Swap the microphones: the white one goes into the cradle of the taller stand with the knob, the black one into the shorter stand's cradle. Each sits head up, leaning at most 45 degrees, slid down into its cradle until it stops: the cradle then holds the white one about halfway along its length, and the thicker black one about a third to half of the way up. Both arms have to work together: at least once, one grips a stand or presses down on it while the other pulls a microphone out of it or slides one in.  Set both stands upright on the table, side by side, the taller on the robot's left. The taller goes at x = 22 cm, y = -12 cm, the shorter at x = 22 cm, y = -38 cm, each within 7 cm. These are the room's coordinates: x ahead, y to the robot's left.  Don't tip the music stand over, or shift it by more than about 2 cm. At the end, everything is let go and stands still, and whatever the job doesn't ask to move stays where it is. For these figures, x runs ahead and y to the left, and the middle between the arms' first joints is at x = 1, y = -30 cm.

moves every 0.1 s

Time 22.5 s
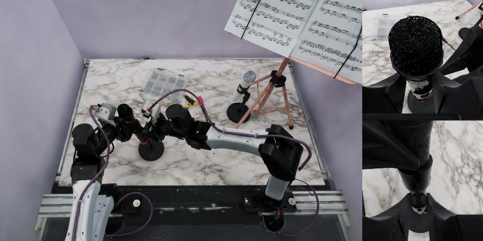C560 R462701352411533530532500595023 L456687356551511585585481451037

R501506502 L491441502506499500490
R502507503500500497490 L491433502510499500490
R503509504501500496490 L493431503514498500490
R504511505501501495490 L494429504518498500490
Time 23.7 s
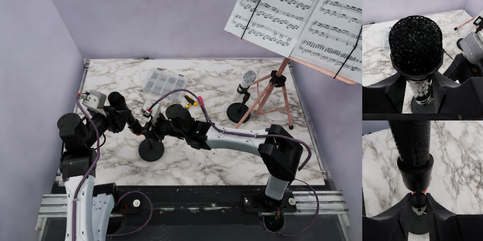C560 R462701352410532530532500595023 L453670357549508587586482452037

R502507501499500497490 L500490501503501500490
R501507500 L500494501
R501506500
R500505500
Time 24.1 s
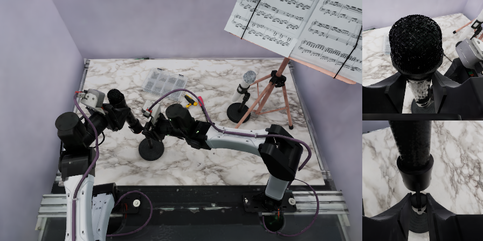C560 R462701352411533530532500595023 L453667357550506586586484451037

R500505500 L500503500
R500504500 L500503500
R500504500 L500503499
R500504500 L500503499
R500504500 L500503500
R500505500 L500503500
R500504500 L500503500
R500504500 L500503499
R500505500 L500503500
R500504500 L499503500
R500504500 L499502500
R500504500 L499502500
R500504500 L500503499
R500504500 L499497499
R500504500 L498492499500501500490
R500504500 L496478499
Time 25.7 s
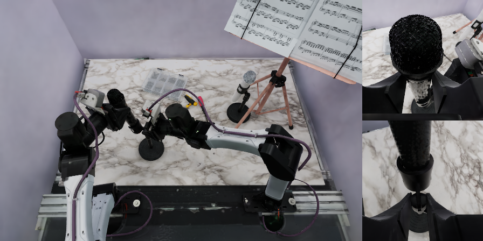C560 R462701352411533530532500595023 L453666357550505586586484451036

R500504500 L494465499
R500503500 L489453502500500502490
R499501501500500500490 L484450504499497503490
R497488502502500504490 L471460510496490507490
